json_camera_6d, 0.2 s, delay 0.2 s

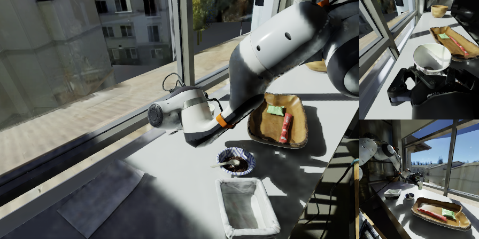R 108 -5 891, 52 2 85, 82 28 -51, 78. Camera 645, -7 -82 -56
{"arm": {"position": [0.108, -0.005, 0.891], "rotation": [0.248, -0.960, -0.129, 0.815, 0.278, -0.508], "gripper": 0.078}}

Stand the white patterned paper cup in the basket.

{"arm": {"position": [0.113, -0.017, 0.827], "rotation": [0.310, -0.934, -0.177, 0.714, 0.352, -0.605], "gripper": 0.078}}
